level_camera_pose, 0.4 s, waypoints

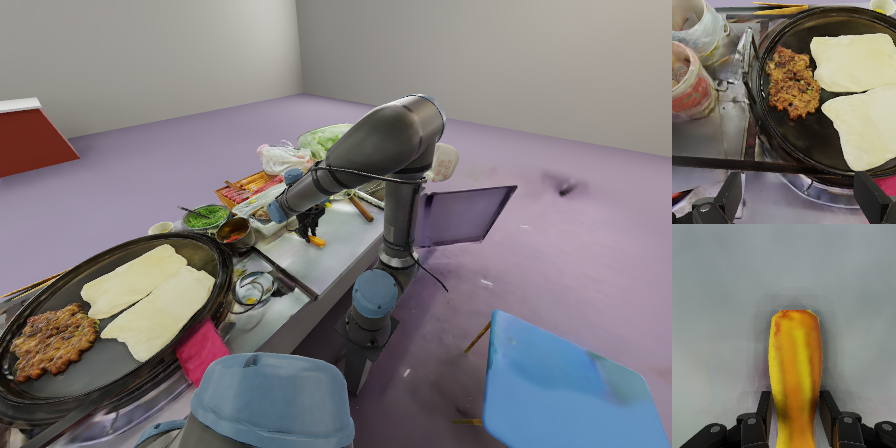R -115 680 685, 15 99 -9, -54 0 -84, 41. L -611 298 45, -37 87 32, 66 1 75, 88. Camera 728, 0 66 75, 100 0 0
R471670421515599491446500416041 L347575261463587532566501575088

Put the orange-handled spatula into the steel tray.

R475658422515599491446500416001
